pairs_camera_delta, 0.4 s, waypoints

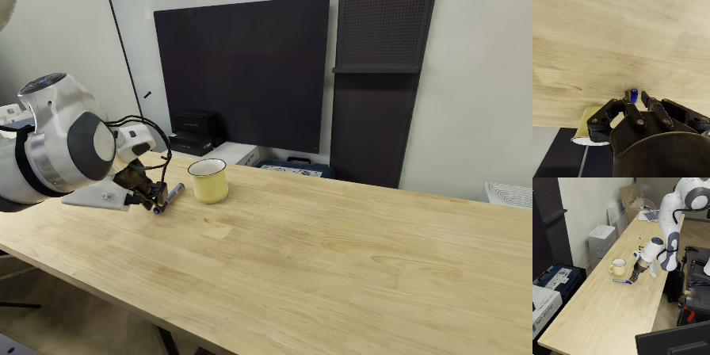R -268 68 678, 17 61 78, -96 -7 26, 35. Camera 391, -7 -87 -48

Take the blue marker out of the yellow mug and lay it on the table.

position x=-5 y=-27 z=-27 rotation rx=-0.5 ry=+0.0 rz=+0.0 grip=+11
